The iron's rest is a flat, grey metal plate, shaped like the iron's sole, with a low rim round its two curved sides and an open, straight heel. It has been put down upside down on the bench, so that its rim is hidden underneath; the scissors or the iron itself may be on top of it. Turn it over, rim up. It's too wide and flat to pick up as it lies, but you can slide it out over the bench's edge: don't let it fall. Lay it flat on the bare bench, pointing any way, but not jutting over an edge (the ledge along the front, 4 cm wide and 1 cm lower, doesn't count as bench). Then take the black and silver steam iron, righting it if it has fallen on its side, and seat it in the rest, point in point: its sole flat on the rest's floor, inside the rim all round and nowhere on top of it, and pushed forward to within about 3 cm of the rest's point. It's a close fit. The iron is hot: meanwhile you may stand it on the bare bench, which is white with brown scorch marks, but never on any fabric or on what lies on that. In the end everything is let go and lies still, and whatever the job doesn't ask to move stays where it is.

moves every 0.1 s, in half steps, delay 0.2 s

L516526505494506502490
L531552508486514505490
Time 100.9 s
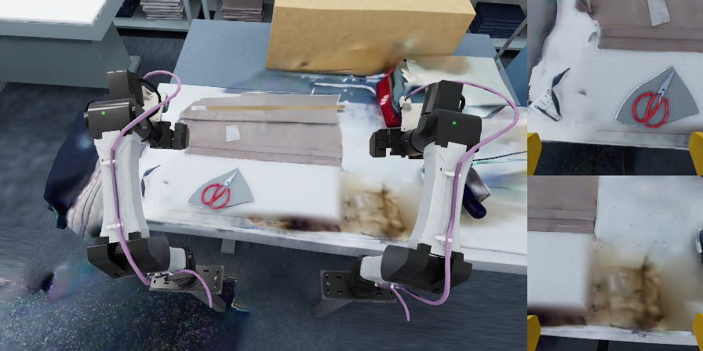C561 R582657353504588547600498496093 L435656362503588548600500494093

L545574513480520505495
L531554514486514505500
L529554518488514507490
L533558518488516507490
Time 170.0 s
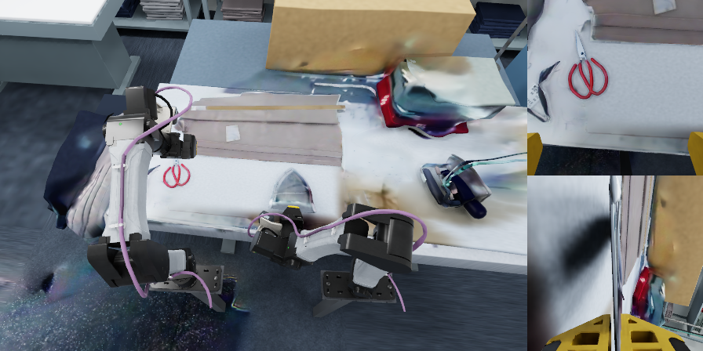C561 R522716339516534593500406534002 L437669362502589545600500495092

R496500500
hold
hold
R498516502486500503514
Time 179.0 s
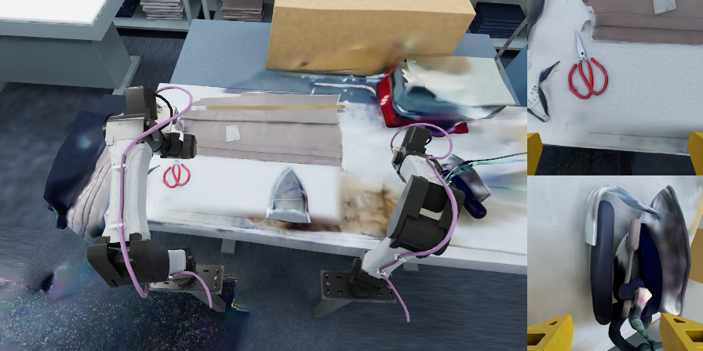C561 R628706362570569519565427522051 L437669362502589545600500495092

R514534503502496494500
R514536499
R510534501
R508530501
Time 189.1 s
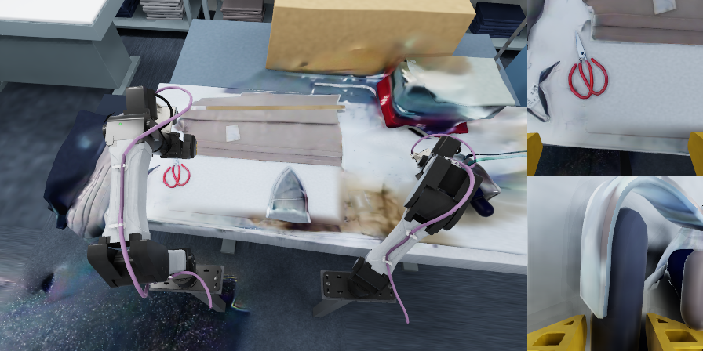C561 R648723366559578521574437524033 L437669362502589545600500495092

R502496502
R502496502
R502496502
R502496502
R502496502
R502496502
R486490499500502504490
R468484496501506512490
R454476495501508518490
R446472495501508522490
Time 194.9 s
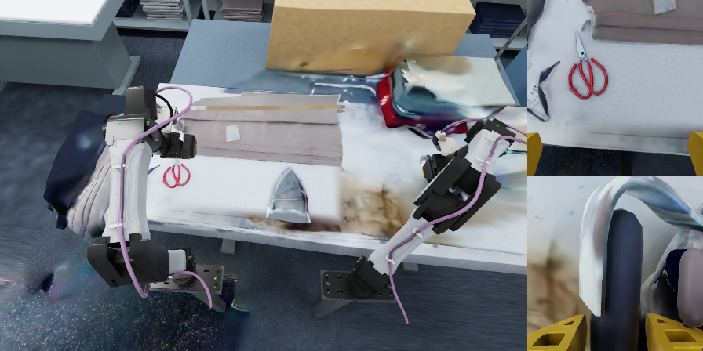C561 R631705361489598519599511504033 L437669362502589545600500495092

R512506501
R522504501
R525504490494500498500
R531504484490500499500
R539502486490500497500
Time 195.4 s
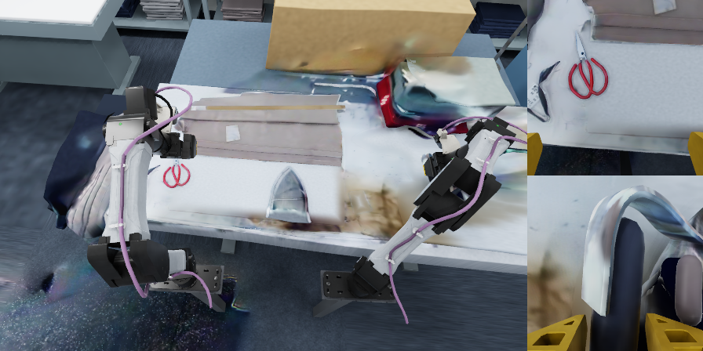C561 R632704364491597523600508505033 L437669362502589545600500495092

R547506483488500497500
R544514473482500499500
R531532454472502506500
R517546447467500512500
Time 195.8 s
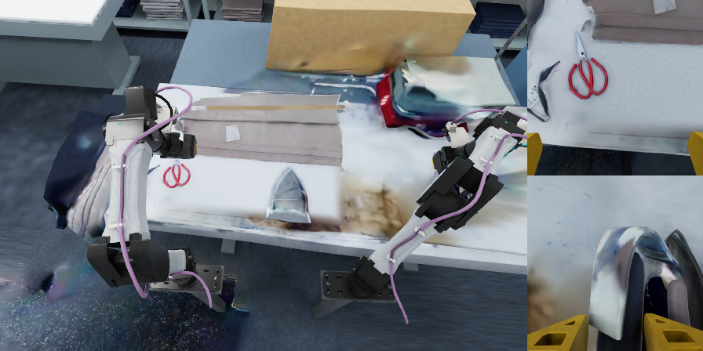C561 R641700369498595532600500505031 L437669362502589545600500495092

R508552441465500514500
R512550437465502514500
R512548431465504514500
R510548431463504514500
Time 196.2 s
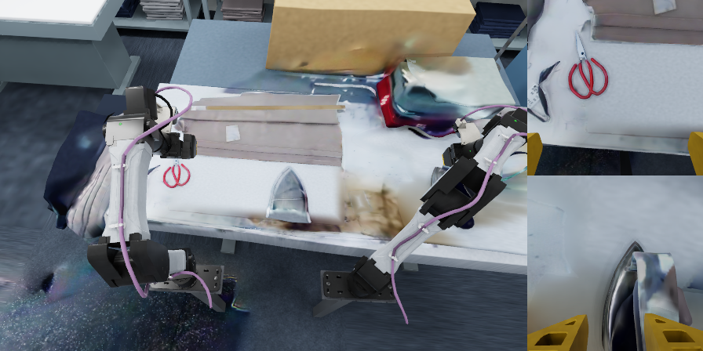C561 R648699372502594534600496506031 L437669362502589545600500495092

R506552434463504516500
R502554434463504516500
R500556432461504516500
R498556430461504516500
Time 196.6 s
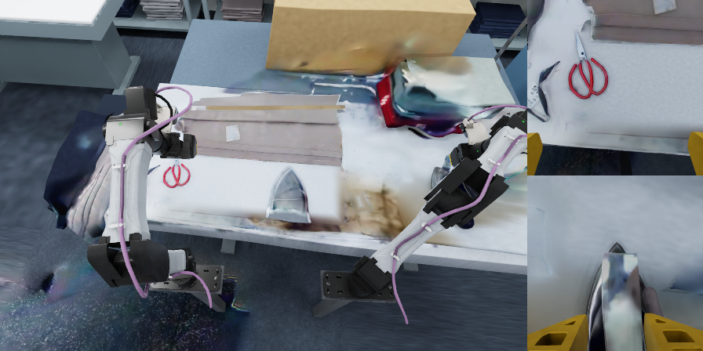C561 R654699372504593535600493506031 L437669362502589545600500495092

R492554430461504516500
R489554429461504516500
R489556427461504518500
R491554428461506516500
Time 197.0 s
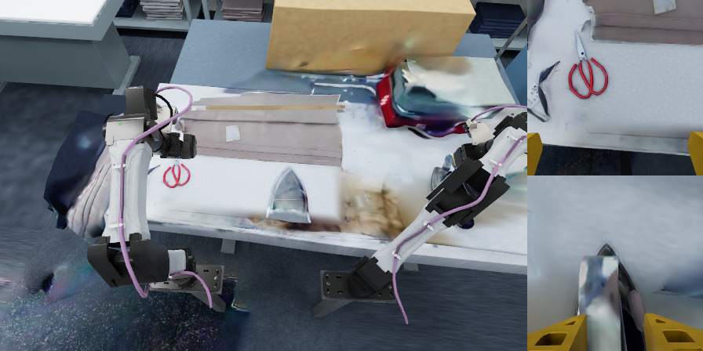C561 R657700372505593536600492506031 L437669362502589545600500495092

R493556428461506516500
R493558428461506518500
R493560428461506518500
R487560427461506518500
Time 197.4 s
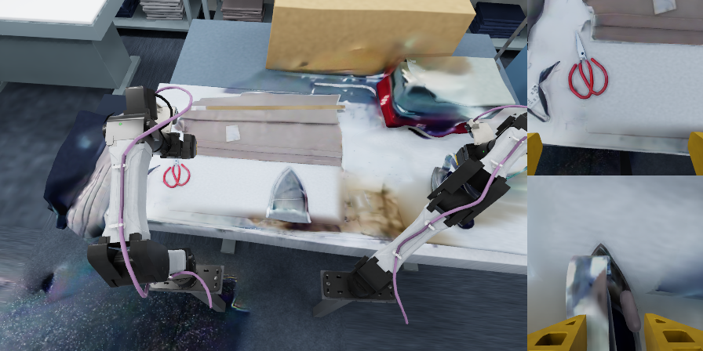C561 R659700373506593536599492506031 L437669362502589545600500495092

R479558425461506518500
R475558425459504519500
R473558428459504519500
R473558428459504521500
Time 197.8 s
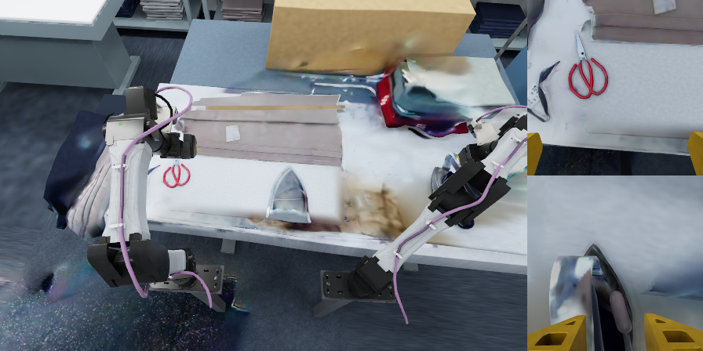C561 R661700373506593536599491506031 L437669362502589545600500495092

R475556427461506520500
R472556430461506520500
R468554432463504520500
R462550438465504520500
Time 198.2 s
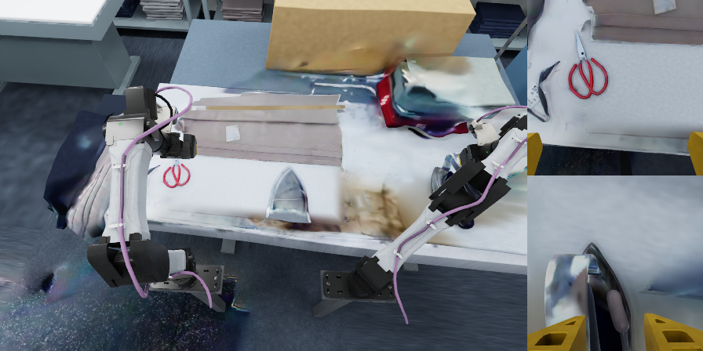C561 R662701372507593535599491506031 L437669362502589545600500495092

R460550440465502522500
R458548443467502522500
R456548445467502522500
R456548445467502524500
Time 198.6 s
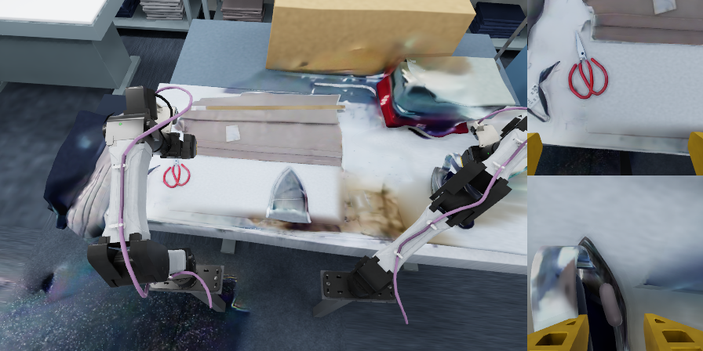C561 R663701371508594534599490505031 L437669362502589545600500495092

R456548445467502524500
R454548445469502524500
R454546445469502524500
R454548445469502524500
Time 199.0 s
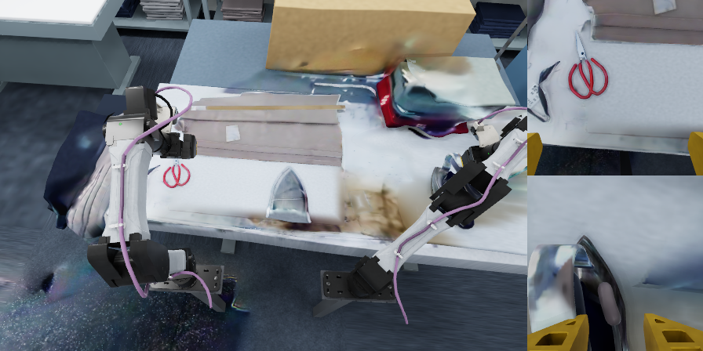C561 R664701371508594533599489505031 L437669362502589545600500495092

R454548445469502524500
R454548445469502524500
R500500500500500500500
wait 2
R496502496
R492498495
R490498495
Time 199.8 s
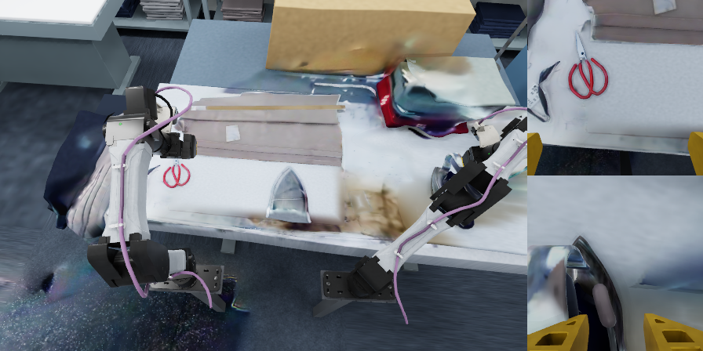C561 R665702371509594533599488505031 L437669362502589545600500495092

R492498497
R492480493498500502514
R493462490
R489450485498500504496
R487440483498500504491
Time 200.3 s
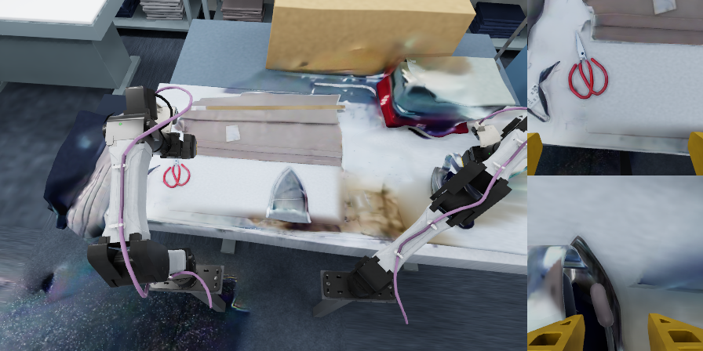C561 R665701371510594533599488505040 L437669362502589545600500495092

R478444469500500506504
R467452460501498508508
R459466450499498512514
R455452455503498508510
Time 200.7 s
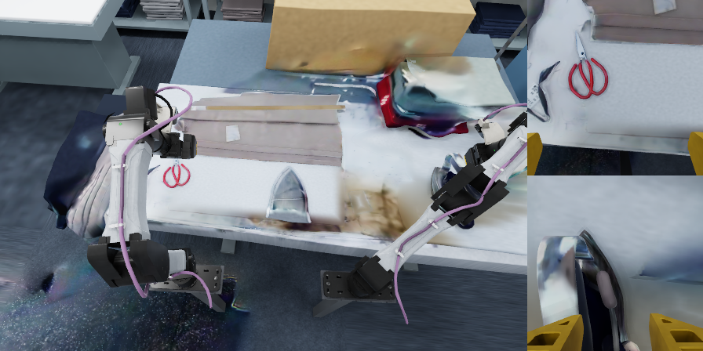C561 R664698368507595530600492505040 L437669362502589545600500495092

R453444461506498506505
R464444476508498501500
R473442484512498499510
R477438489514498499510
